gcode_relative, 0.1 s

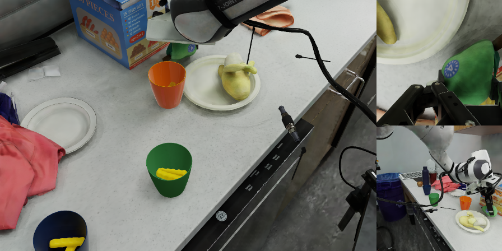R 704 -211 38, 14 -30 -94, 93 37 2, 53. Camera 338 438 612, 31 -57 -76, -88 -48 0

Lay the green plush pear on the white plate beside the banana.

G91 G1 X-6.2 Y2.6 Z4.6 A-0.1 B0.2 C4.7 S12.1
